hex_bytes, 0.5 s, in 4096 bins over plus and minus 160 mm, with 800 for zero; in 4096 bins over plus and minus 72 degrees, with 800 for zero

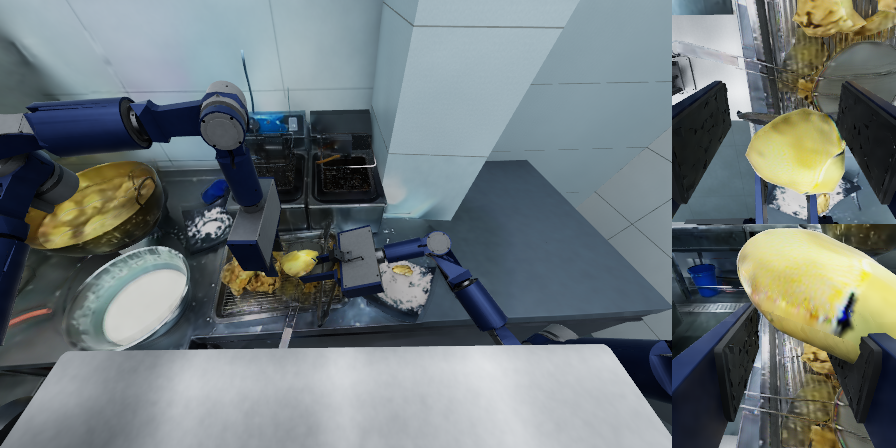R -71 496 267, -95 31 -5, -5 1 100, 35. L -139 443 266, 0 100 -1, 0 1 100, 57. Base. Head 0 50. Camera 713, 0 77 64, 100 0 0

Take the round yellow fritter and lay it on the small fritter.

56183B23B7F28007F39BD9AE80C6FE8008017FF526800800800800800
